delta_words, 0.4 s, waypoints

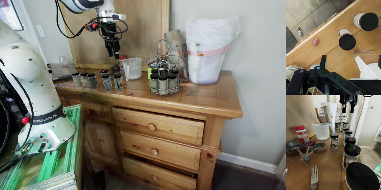R -166 167 771, 1 100 1, -51 0 86, 87. Camera 354, -4 46 89, 100 9 0

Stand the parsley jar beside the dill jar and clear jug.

R left 3 near 3 tipleft 1
